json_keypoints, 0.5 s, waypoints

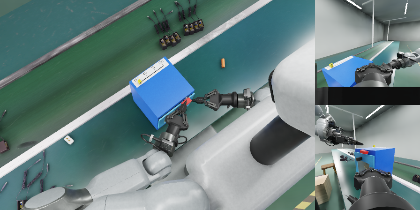R 268 -80 182, 60 78 -18, 80 -61 0, 0. L 259 -26 289, 49 -83 -26, -86 -51 1, 0. Camera 89 247 1242, 22 -18 -96, -58 -81 1
{"right": {"points": [196.5, -173.6, 204.0, 260.0, -73.6, 182.5, 275.9, -85.7, 182.4]}, "left": {"points": [199.9, 73.7, 320.1, 250.5, -31.2, 289.5, 267.6, -21.0, 289.3]}}

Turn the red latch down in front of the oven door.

{"right": {"points": [197.2, -174.5, 205.3, 261.2, -74.6, 184.4, 277.1, -86.8, 184.3]}, "left": {"points": [199.9, 75.5, 300.5, 250.6, -29.4, 269.7, 267.8, -19.1, 269.6]}}
